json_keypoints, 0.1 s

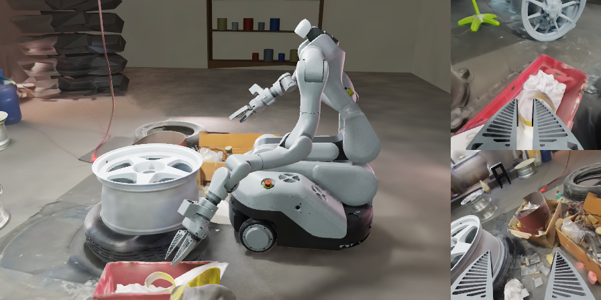R 350 -280 494, 78 -3 -63, -32 -87 -36, 119. L 461 652 244, 49 50 -71, 72 -69 1, 29. Camera 109 1775 1073, 14 -93 -34, -99 -15 0
{"right": {"points": [256.4, -276.5, 569.1, 372.3, -219.5, 519.0, 327.4, -340.6, 468.8]}, "left": {"points": [402.4, 591.7, 329.4, 478.7, 634.9, 243.9, 443.2, 668.8, 243.5]}}

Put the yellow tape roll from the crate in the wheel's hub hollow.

{"left": {"points": [403.8, 598.9, 316.6, 481.0, 640.9, 230.1, 439.0, 678.9, 229.6]}}
